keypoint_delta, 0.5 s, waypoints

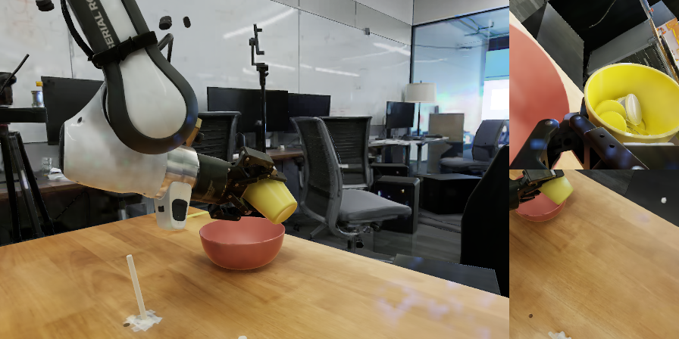R 29 133 620, 81 30 50, 49 -81 -31, 73. Camera 280, 0 14 99, 100 2 0

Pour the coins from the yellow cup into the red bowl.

R506500504520471483480534510
